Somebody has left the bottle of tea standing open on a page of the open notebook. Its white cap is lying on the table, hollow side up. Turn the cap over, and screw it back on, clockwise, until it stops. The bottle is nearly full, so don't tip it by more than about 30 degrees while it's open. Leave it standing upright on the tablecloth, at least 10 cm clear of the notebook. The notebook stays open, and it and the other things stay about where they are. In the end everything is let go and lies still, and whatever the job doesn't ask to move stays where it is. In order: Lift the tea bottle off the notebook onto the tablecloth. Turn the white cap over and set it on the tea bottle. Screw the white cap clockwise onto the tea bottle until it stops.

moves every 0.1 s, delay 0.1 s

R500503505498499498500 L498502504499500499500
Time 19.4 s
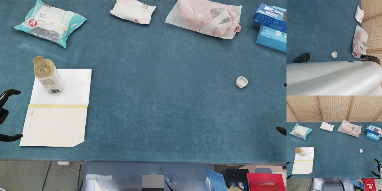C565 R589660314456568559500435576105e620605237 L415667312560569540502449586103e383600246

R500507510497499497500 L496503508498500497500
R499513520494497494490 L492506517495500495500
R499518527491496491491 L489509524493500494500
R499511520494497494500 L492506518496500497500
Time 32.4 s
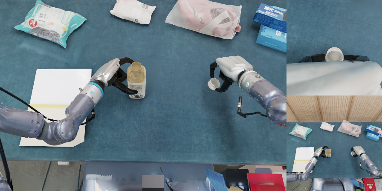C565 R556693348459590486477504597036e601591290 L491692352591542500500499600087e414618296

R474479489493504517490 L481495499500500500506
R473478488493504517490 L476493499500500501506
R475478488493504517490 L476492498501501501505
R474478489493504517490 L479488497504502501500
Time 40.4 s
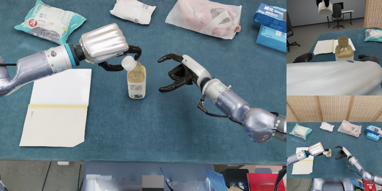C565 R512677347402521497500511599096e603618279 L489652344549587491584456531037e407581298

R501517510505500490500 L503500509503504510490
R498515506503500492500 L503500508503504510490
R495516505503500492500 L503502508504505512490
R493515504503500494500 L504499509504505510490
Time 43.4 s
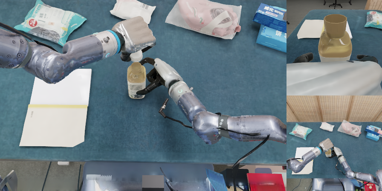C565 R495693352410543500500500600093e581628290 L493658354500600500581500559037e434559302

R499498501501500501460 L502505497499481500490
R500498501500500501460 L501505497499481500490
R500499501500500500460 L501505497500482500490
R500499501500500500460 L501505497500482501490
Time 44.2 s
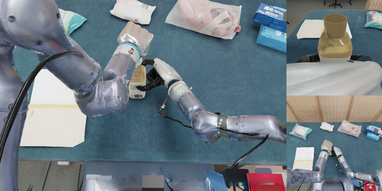C565 R495693352410543500500500600056e580628291 L493662353500600500537500593037e464560301

R500502501 L503505497500483500490
R500503501 L502503498500487500490
R500504500 L502502498500491500490
R501504499 L501501499500496500490
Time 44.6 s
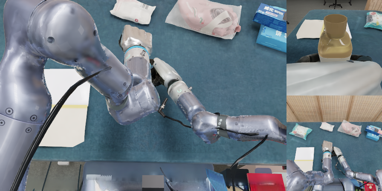C565 R495693353409542500500500600055e580628290 L493664352500600500518500598037e473563299

R501504499
R501504499
R501504499
R501504499
R502504499
R502504499
R502504498
R502504498
R502504499e498498503
R501504499e498498503
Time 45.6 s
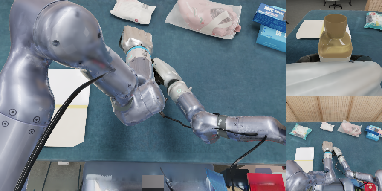C565 R495693353409542500500499600055e580629290 L493664352500600500515500599037e474564299

R501504498
R502504498
R502504498
R501504498 L499503501
R501504498 L498505502
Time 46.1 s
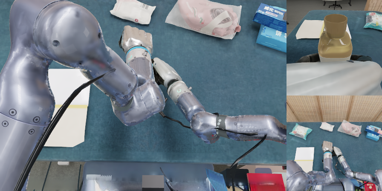C565 R495693353409542501500499600055e580628291 L493664352500600500515500599037e474564299

R502504498 L496510503
R502504498 L496512503
R501504498 L497509501
R501504498 L498506501
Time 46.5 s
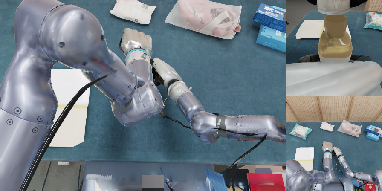C565 R495693353409542501500499600055e580628291 L493667353500600499515501599037e475567300

R502504498 L498506502
R501504498 L497507502
R501504498 L498506501
R501504498 L498505501
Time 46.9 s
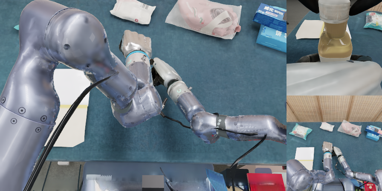C565 R495693353409542501500499600055e580628291 L493670353500600500515500599037e475569300

R501504498 L499506500
R501504498 L499507499
R501504498 L500507499
R501504498 L500506499
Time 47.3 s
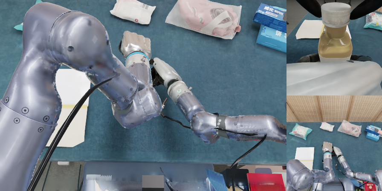C565 R495693353409542501500499600055e580628291 L493671353500600500515500599037e476570301

R501503498 L500505499
R501503498 L500503499
R501504498 L500502499
R501504498
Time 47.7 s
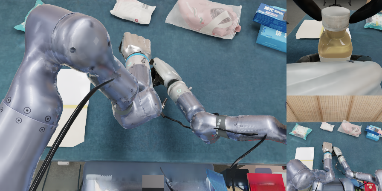C565 R495693353409542501500499600055e580628291 L492672353500600500515500599037e475571301

R501503498
R501503498
R501504498
R501504499
R501504498
R501503498
R501503498
R501504498
R501504499
R501503499
R501503498 L500500499500508500490
R502504498 L500501499500516500490
R501504498 L499501500500519500490
R501503498 L499500500499519500490
R501503499 L499500500499519500490
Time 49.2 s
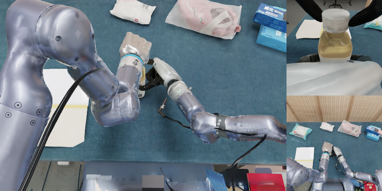C565 R495693353409542501500499600055e580628291 L492673353500600500535500594037e469570304

R501504499 L499500500500519500490
R501504498 L499499500500520500490
R501503498 L499499500500520500490
R501503498 L499500500501520500490
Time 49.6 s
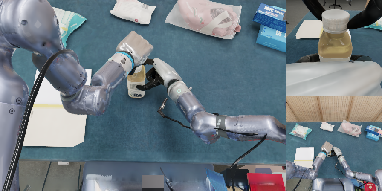C565 R495693353409542501500499600055e579628291 L492673354501600499559500581037e457569307

R501503499 L499500500501520501490
R501503499 L499500500500520501490
R501503498 L499499500500519500490
R501503499 L499498501501520500490
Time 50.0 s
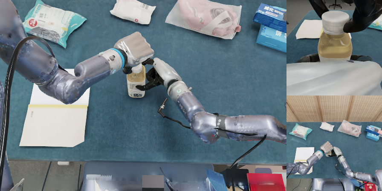C565 R495693353409542501500499600055e579628291 L492674353501600499579500561036e444569308

R502503499 L500498501501520500490
R502503499 L499498501502520501490
R502503499 L499499501502520501490
R502503499 L500499501502521500490
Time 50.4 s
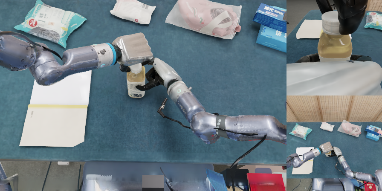C565 R494693353409542500500499600055e580628291 L492674353501600498593500538036e434572308

R502503499 L500499501502521500490
R502503499 L500499501503521501490
R502503499 L500499501503521501490
R502503499 L501499501502521500490
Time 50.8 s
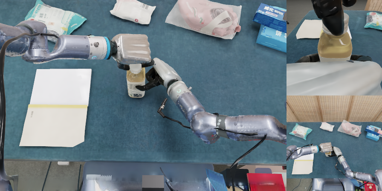C565 R494693353409542500500499600055e580628291 L492674354500600498599500511036e434576309

R502503499 L500499501502521500490
R502503499 L500498500502521500490
R502503499 L500498500501520500490
R502503499 L500499500501512500540
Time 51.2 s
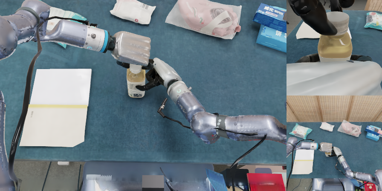C565 R494693353409542500500499600055e580628291 L492674354500600499599500483036e438585311

R502503499 L500499500501505500540
R501503499 L499498500500502500531
R501503499 L499499499500501500509
R502503499 L498500498500501500505
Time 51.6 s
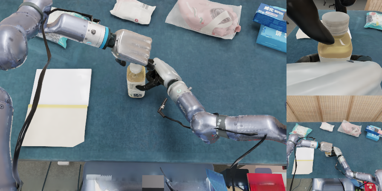C565 R495694353409542500500499600055e580628291 L493674354500600499597500476065e439591311

R502503499 L498499499
R501503499 L499499500
R501503499
R501503499
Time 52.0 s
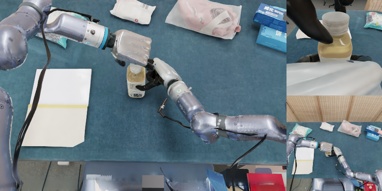C565 R495694353409542500500499600055e580628291 L493674354500600499597500475066e438590311

R501503499
R501503499
R501503499
R501503499
R501503499
R501503499
R501503499
R501503499
R501503499
R501503499
R501503499
R501503499 L500500500500487500500
R501503499 L500500500500474500500
R501503499 L498496501499468500500
R501503499 L498495501499467500500
R501503499 L498497500498467500500
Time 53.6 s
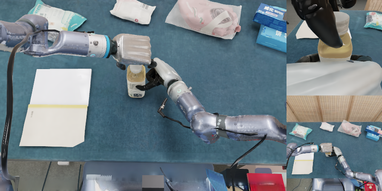C565 R495694353409542500500499600055e580628291 L493674354500600502600499508066e434578309

R501503499 L498499498497469499500
R501503499 L498501496495480499500
R501503499 L499501495495478498500
R501503499 L500499499499473499500
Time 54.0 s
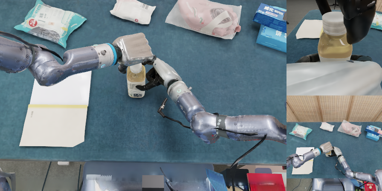C565 R495694353409542500500499600055e580628291 L492674354499600501590500543066e430573307

R501503499 L502500496498467498500
R501503499 L501502496498467500500
R501503499 L502501497499469500500
R501503499 L503500497500470500500
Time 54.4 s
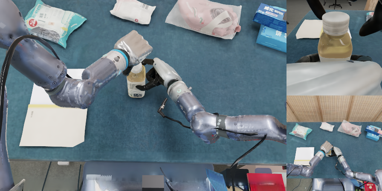C565 R495694353409542500500499600055e580628291 L492673355500600500562500578066e448572309

R501503499 L503501497500470500500
R501503499 L504500497500470500500
R501503499 L504501496500483500500
R501503499 L504501495500496499500
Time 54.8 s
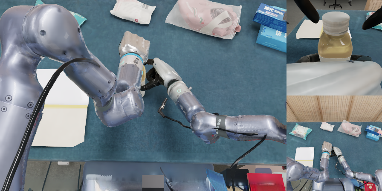C565 R495694353409542500500499600055e580628291 L492673354500600500526500596066e465574307

R501503499 L500501498500500500460
R501503499 L500500499500500500460
R501503499 L500501499500500500483
R501503499
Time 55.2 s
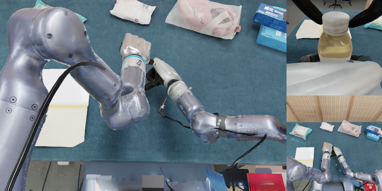C565 R495694353409542500500499600055e580628291 L492674353500600500525500597036e467575306

R501503499
R501503499
R501503499 L500500499500512500506
R501503499 L500500499500525500500
R501503499 L500500499499530500500
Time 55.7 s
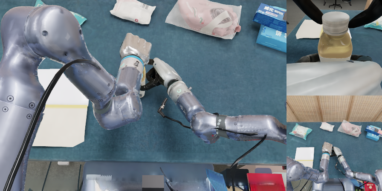C565 R495694353409542500500499600055e580628291 L492674353500600501536499593036e463574307

R501503499 L500500499499531500500
R501503498 L501500498499531500500
R501503498 L501500497500531501500
R501503498 L503500496500532500500
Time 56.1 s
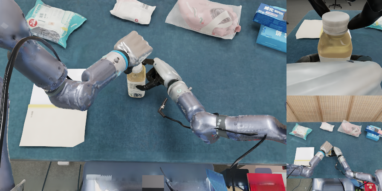C565 R495694353409542501500499600055e580628291 L491674355500600501571499571036e444572309

R501503499 L503501495499532500500
R500503499 L506500494500532501500
R500503499 L504501493500523502500
R501503499 L504501493501526502500
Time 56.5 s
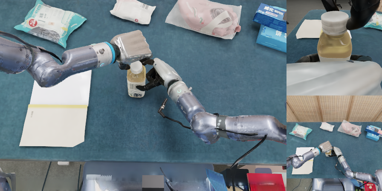C565 R495694353409542500500499600055e580628291 L491673355501600500591499542033e429574307

R501503500 L505501493501531501500
R502503501 L505502492501536501514
R502503501 L505502491502537501500
R503502501 L505503491501535501493
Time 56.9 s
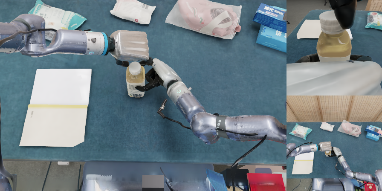C565 R494694352409542500499499600055e580628291 L492673355501600500600499503034e431579309

R503502501 L501503495500520501490
R503502501 L501503495500507501495
R502502501 L500503495
R502502501 L499503495
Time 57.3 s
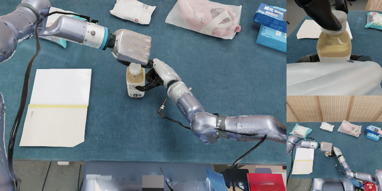C565 R494694352409542500500500600055e580628291 L493673355500600501598500480034e436587311

R502502501 L499503495
R502502501 L499503495
R502502501 L500503495
R502502501 L500503495
R502502501 L499503495
R502502501 L499503495
R502502501 L500503495
R502502501 L500503495
R502502501 L499503495
R502502501 L499503495499501500540
R502502501 L500503495499501500540
R502502501 L500501499500500500524
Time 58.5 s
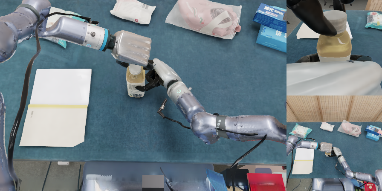C565 R494694352409542500500500600055e580628291 L492674353500600500598500479053e436587311

R502502501 L500497505501499499510
R502502501 L500497504501500500506
R502502501 L500498503
R502502501
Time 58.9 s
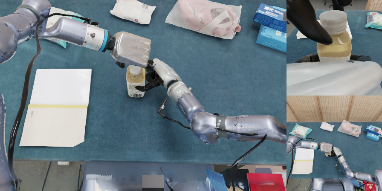C565 R494694353409542500500500600055e580628291 L492674353500600500598500479066e436588311

R502502501
R502502501500501500540 L501497500
R502501501500501500540 L501495500
R502500500500501500531 L498486499
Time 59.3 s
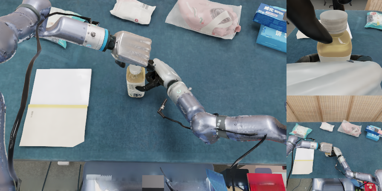C565 R495694353409542500500500600068e579628291 L493673353500600500598500479066e436587311

R500497500500500500510 L495479499
R499497500500500500505 L488474498
R499497501 L482472496
R503495500501500501506 L474475495
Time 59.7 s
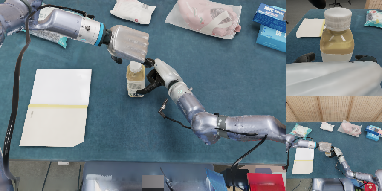C565 R496694353410543501501500600086e580628291 L490665352500600500598500479066e434580310

R508494500501500501506 L470478494
R508496501500500500505 L478488496
R516492500500500500510 L479489497
R525487500500500501510 L476488494
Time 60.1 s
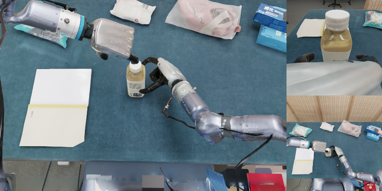C565 R499693353410543501501500600090e583626290 L481658350500600500598500478066e429573307

R522490501500500500506 L480491496
R515490499500499500506 L489495498
R513489498500499501506 L493497499
R516488501 L493498499
